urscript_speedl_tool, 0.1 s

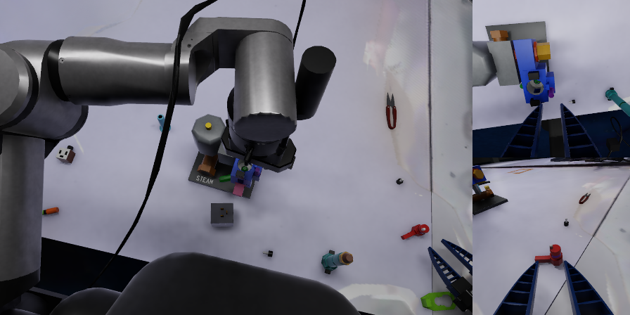R 443 727 72, -44 34 83, 89 10 44, 35. L 40 570 212, 4 100 1, 94 -4 -33, 25. Camera 776, 0 93 37, 100 0 0

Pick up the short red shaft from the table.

speedl(in_tool([0.012, 0.024, 0.019, -0.21, 0.04, -0.19]), a=5) # right
rq_move(166) # right
speedl(in_tool([0.005, 0.004, 0.006, 0.01, -0.02, -0.03]), a=5) # left
rq_move(191) # left
